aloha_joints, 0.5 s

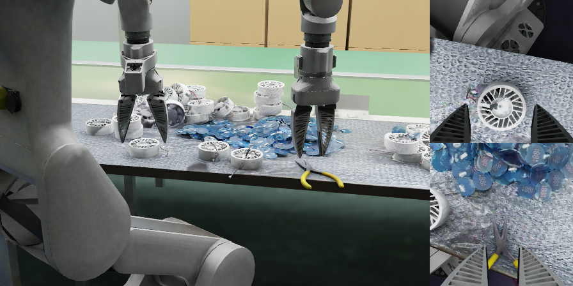R joints 5 -17 -104 -58 55 -73 41, 586 -133 51, 1 0 -100, 79 -61 0, 44. L joints -33 55 144 -126 1 15 -56, 409 231 43, 6 5 -100, -65 76 0, 92. Camera -469 -793 515, 70 63 -34, 67 -74 0
[-0.576, 0.964, 2.513, -2.199, 0.017, 0.270, -0.977, 0.77, 0.088, -0.295, -1.816, -1.016, 0.956, -1.277, 0.715, 0.37]

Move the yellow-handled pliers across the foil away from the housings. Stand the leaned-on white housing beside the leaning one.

[-0.525, 0.940, 2.514, -2.173, 0.031, 0.281, -0.944, 0.77, 0.058, -0.264, -1.892, -0.960, 1.029, -1.189, 0.664, 0.30]
